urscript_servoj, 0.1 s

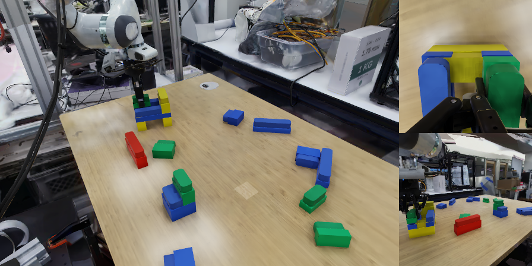R joints 42 39 1 -92 -1 132 63, 505 474 80, -1 0 -100, 34 94 -1, 31. Camera 222 -383 512, 44 71 -56, 83 -55 -5
servoj([0.7396, 0.6817, 0.0162, -1.6040, -0.0220, 2.2951, 1.0973])
rq_move(164)

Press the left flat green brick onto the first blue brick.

servoj([0.7393, 0.6994, 0.0155, -1.6035, -0.0231, 2.3167, 1.0954])
rq_move(254)
